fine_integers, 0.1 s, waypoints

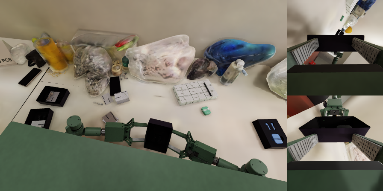R 325 -80 104, 32 93 -20, 58 -3 81, 85. L 329 42 103, 24 -95 -20, 58 -3 81, 85. Base. Head 12 58. Camera 116 12 828, 52 11 -85, 20 -98 0
32539,-8009,10422,-10299,-20697,-18746,8520,32927,4181,10346,16266,7237,-2503,8520,0,0,0,2104,10141

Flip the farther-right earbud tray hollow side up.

32647,-7338,9404,-12770,-20195,-16786,8520,33094,5146,9224,16591,9515,-3157,8520,0,0,16,2069,10109
